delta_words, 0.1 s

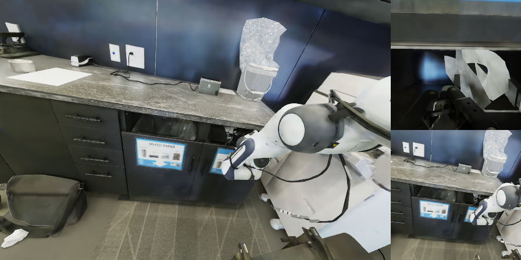R 328 447 734, -2 30 95, -100 1 -3, 58. Camera 304, 10 53 84, 98 -18 0

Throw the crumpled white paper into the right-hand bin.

R near 2 tipleft 1 open 30
